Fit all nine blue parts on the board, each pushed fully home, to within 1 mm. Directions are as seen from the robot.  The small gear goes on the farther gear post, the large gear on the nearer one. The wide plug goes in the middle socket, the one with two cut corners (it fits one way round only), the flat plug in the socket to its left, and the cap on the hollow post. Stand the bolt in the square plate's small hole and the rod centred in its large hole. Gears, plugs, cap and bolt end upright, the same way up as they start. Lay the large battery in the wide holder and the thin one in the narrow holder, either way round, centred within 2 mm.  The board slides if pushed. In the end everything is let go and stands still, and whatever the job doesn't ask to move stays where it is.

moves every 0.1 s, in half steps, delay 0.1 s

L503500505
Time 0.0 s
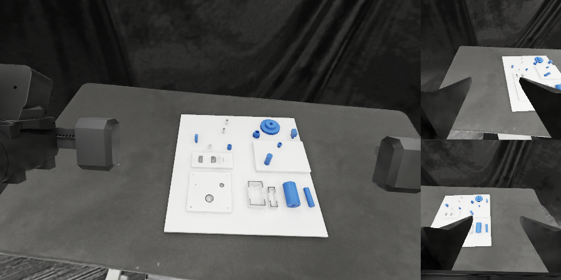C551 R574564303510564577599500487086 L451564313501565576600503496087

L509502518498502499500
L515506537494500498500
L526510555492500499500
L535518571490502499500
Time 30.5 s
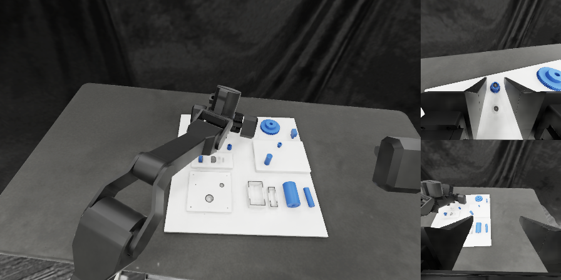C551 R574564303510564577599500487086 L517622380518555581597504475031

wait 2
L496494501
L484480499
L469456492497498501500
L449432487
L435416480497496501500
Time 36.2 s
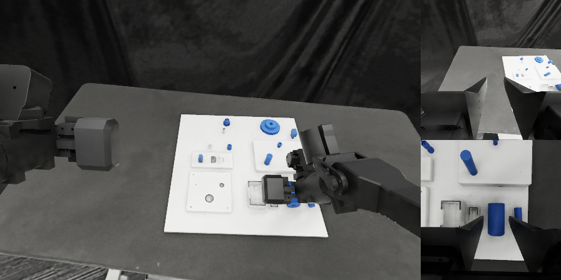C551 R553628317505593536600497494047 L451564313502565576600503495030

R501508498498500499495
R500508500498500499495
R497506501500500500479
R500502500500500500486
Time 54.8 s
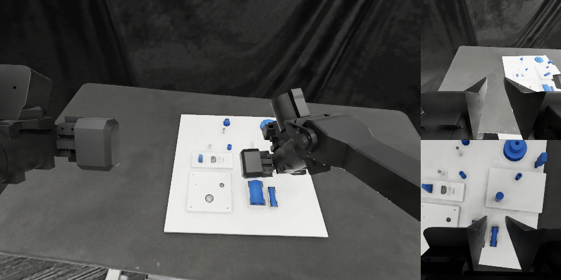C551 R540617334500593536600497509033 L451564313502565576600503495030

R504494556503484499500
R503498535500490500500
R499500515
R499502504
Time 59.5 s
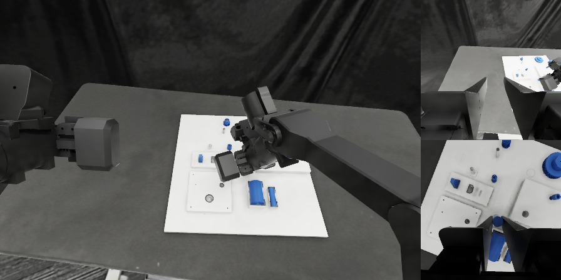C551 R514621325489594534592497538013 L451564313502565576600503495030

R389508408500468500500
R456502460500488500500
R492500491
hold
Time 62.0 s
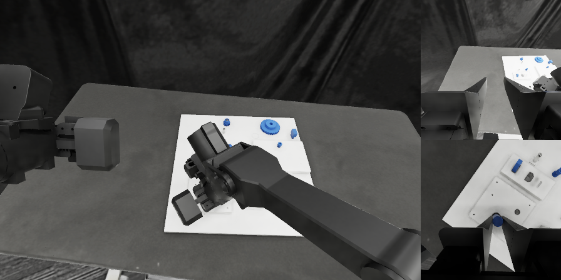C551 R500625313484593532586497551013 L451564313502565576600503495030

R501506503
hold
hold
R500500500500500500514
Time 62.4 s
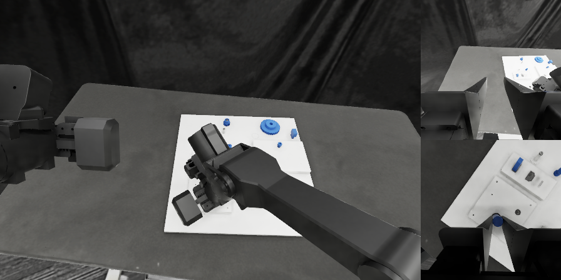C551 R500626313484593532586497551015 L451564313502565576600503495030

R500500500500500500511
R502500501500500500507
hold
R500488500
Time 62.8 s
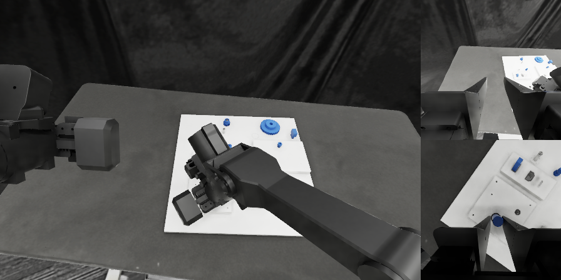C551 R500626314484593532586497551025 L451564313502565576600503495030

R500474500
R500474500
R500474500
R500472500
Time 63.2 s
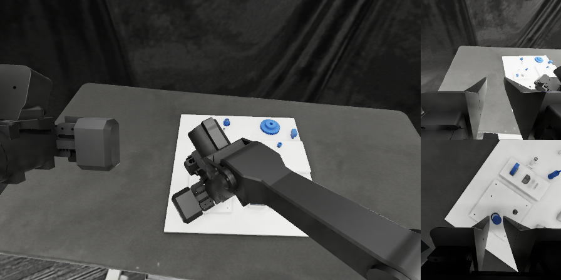C551 R500621314484593532586497551025 L451564313502565576600503495030

R500474500
R500480500502500501505
R500484500500500500505
R500490500
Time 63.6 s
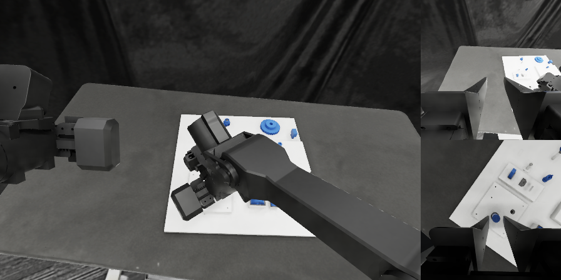C551 R500617314484593532586497551030 L451564313502565576600503495030

R500494500
hold
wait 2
R510500514500504500500
R537500553502514501500
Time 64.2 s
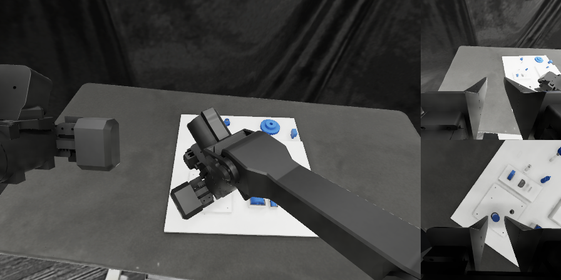C551 R501617316485593532587497549030 L451564313502565576600503495030

R576502599502526501500
R620504633504538501500
R654510640504544501500
R672514629504544501500
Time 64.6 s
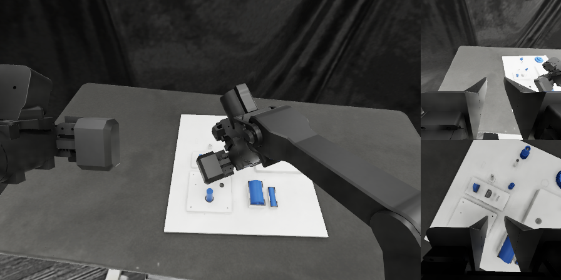C551 R526619341493592537597497525030 L451564313502565576600503495030

R671516608502540501500
R649516577502532501500
R595512542500520500500
R539506517500508500500
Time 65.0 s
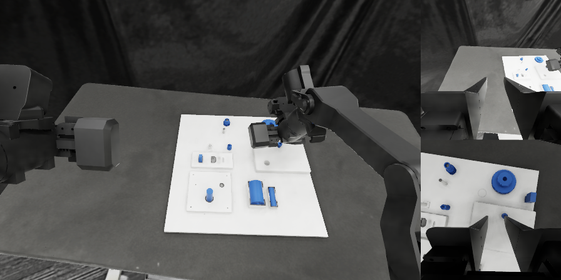C551 R552622355501592539600497505030 L451564313502565576600503495030

R505500504
hold
hold
hold
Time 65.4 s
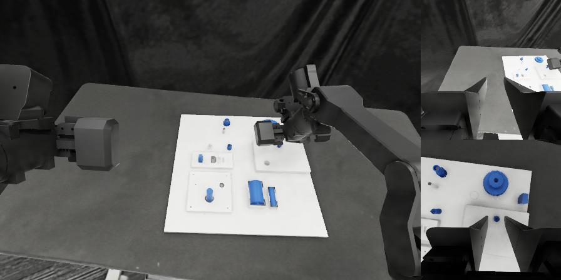C551 R552623355501592539600497505030 L451564313502565576600503495030

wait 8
R500506500
R500512500
R500518500
R498518499
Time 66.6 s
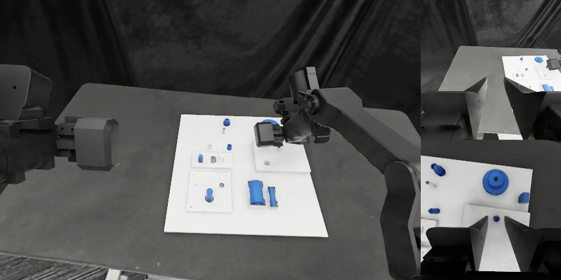C551 R552624355501592539600497505030 L451564313502565576600503495030

R498512499
R500508500
R500512500
R500514500500500500491
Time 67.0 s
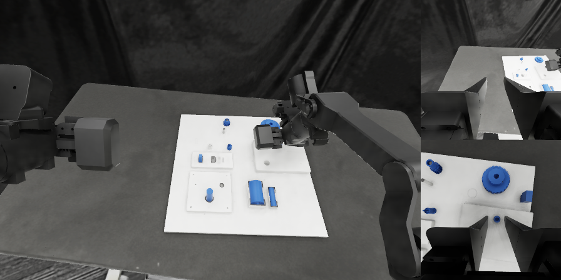C551 R552627355501592539600497505026 L451564313502565576600503495030

R500510500500500500491
R500508500497500501485
R500502500500500500488
R500502500500500500494
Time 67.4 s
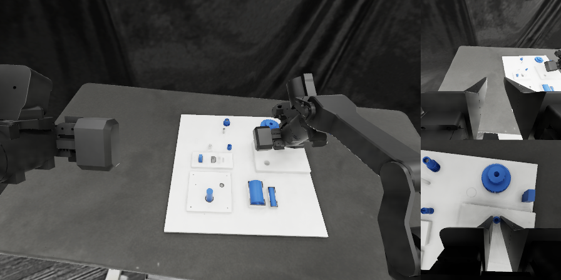C551 R552628355500592539600498505010 L451564313502565576600503495030

hold
R502498501
R500498500
R497492501
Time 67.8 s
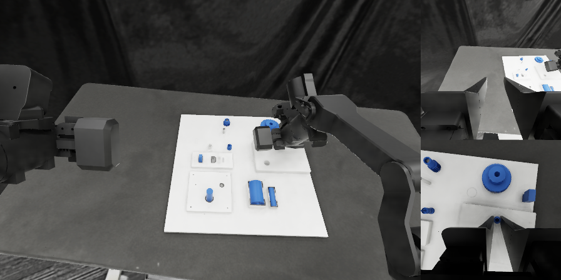C551 R552627355500592539600498505010 L451564313502565576600503495030

R500486500
R501480498
R500474500
R497474501
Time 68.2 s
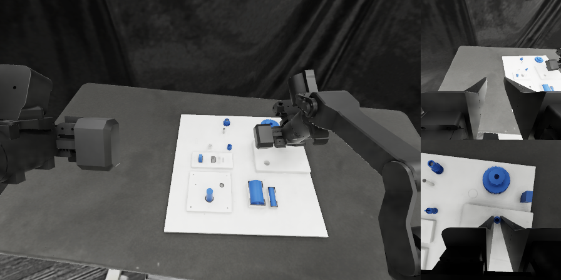C551 R552623355500592539600498505010 L451564313502565576600503495030

R498486499
hold
hold
hold
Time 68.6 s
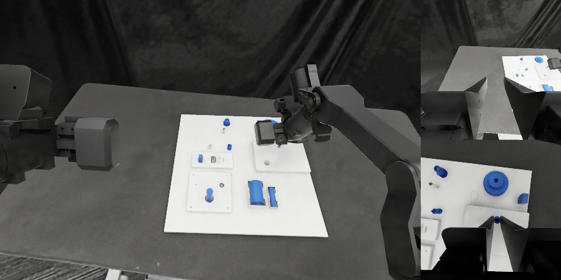C551 R552622355500592539600498505010 L451564313502565576600503495030

R485500493500498500500
R446498480500488500500
R399502454500478500500
R363504429500470500500
R352508406500466500500
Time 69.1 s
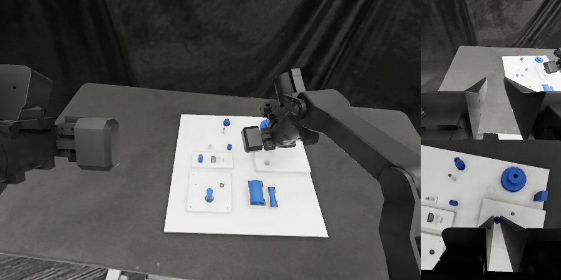C551 R531622344494592538598497521010 L451564313502565576600503495030

R359510392498464499500
R380508392500466500500
R411510407500474500500
R449506439500484500500
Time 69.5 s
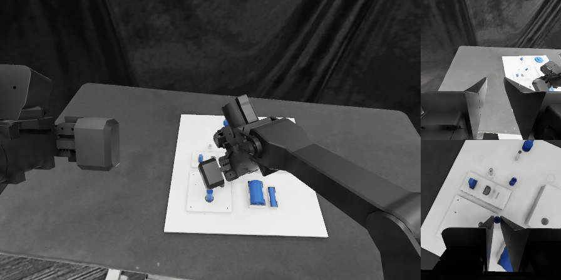C551 R510624326487592536592497540009 L451564313502565576600503495030

R482504473500494500500
R497500495
hold
hold
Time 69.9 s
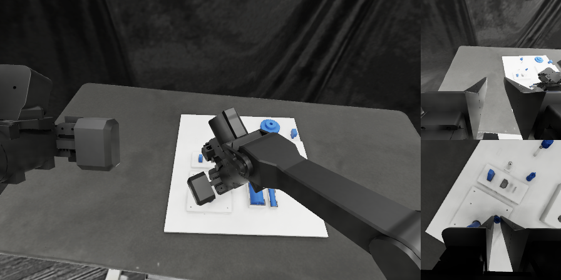C551 R508624323486592536591497542009 L451564313502565576600503495030

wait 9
R498502499
R500508500
R500508500
R500510500
R502508501
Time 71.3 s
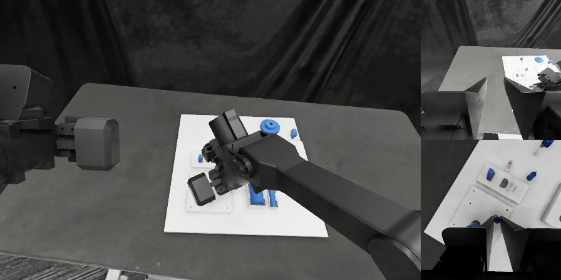C551 R508625323486592537591497542009 L451564313502565576600503495030

R500508500
R500508500
R500508500
R500508500
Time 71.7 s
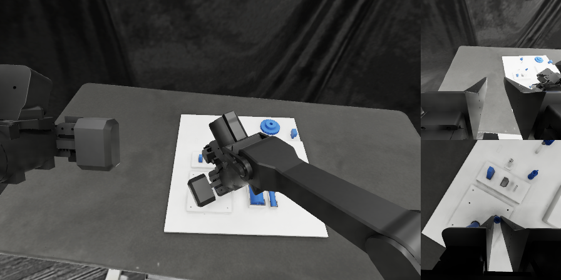C551 R508626323486592537591497542009 L451564313502565576600503495030

R500506500
hold
hold
hold
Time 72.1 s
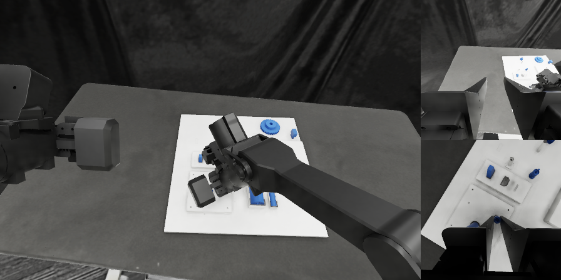C551 R508627323486592537591497542009 L451564313502565576600503495030

hold
R500506500
R500506500
R499506502
R500508500
R500506500
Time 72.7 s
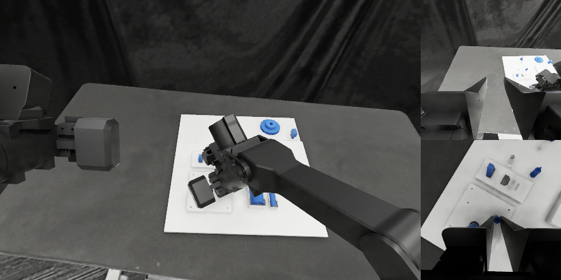C551 R508628323486592536591497542009 L451564313502565576600503495030

hold
R500502500498500499512
R500502500498500499512
R498500499500500500508
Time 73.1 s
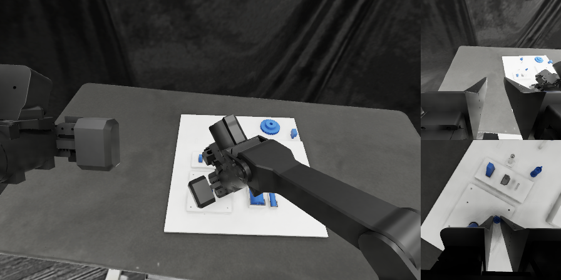C551 R508629323486592536591497542024 L451564313502565576600503495030

hold
R500486500
R500474500
R500478500
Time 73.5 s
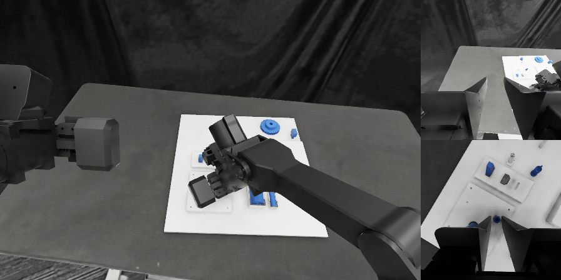C551 R508626323486592536591497542019 L451564313502565576600503495030

R500480500
R500474500
R500480500
R500480500500500500532
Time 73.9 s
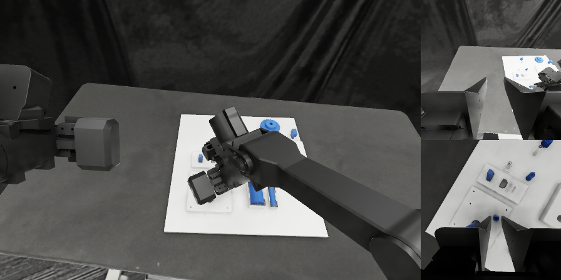C551 R508622323486592536591497542025 L451564313502565576600503495030

R501482498500500500532
R501488498500500500519
R500494500
hold
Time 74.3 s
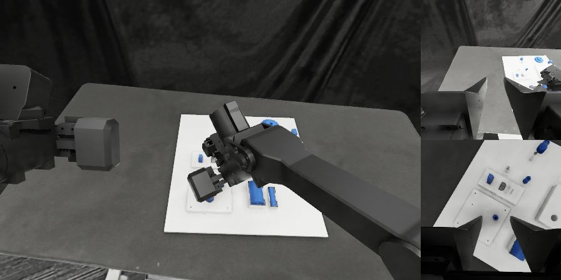C551 R508620323486592536591497542051 L451564313502565576600503495030

hold
R509500528504504501500
R538500599516518508500
R590504678532534513500
R645508722541542516500
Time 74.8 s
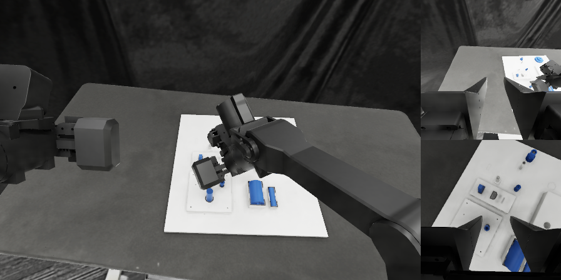C551 R520621346487585551596498528051 L451564313502565576600503495030

R677504715544544513500
R677506671539538509500
R627504606526526504500
R552504541510510501500
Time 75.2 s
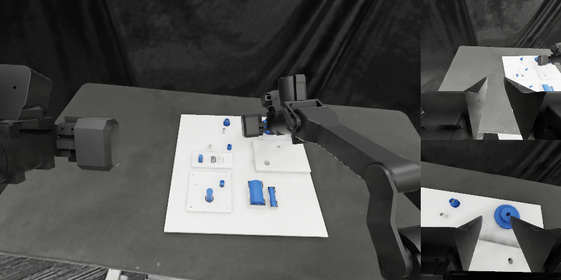C551 R550623375497571570600499505051 L451564313502565576600503495030

R506500508
hold
hold
hold
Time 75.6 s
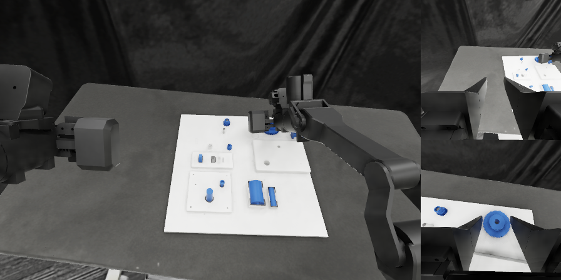C551 R550623376497571571600499505051 L451564313502565576600503495030

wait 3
R500508500
R501512503
R502516501
R502512501
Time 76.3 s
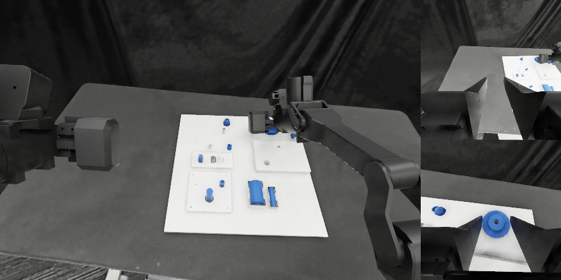C551 R550625376497571571600499504051 L451564313502565576600503495030

R500512500
R502512501
R500510500
R501508498500500500491
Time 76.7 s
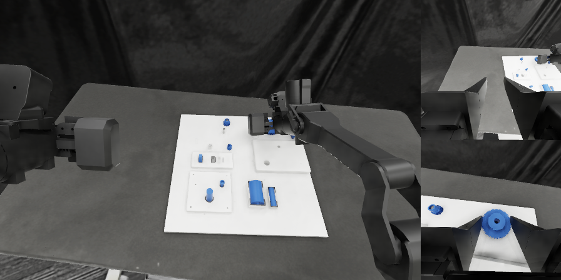C551 R550627376497571571600499504048 L451564313502565576600503495030

R500506500500500500491
R500506500500500500481
R502502501500500500485
R503502499500500500491
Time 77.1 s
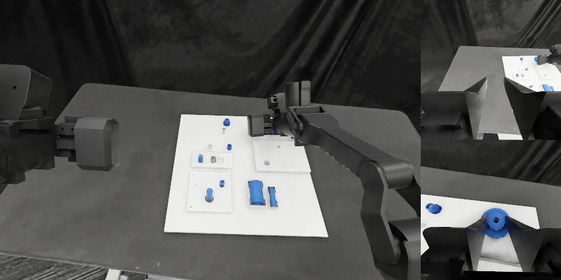C551 R550628376497571571600499504031 L451564313502565576600503495030

R501500498500500500494
R500500500500500500494
R500498500500500500494
R500490500500500500504
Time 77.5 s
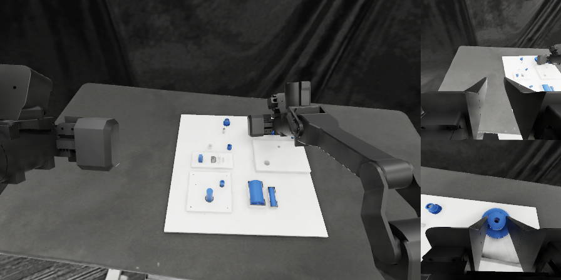C551 R550628376497571571600499504031 L451564313502565576600503495030

R500484500
R500478500
R500478500
R500484500
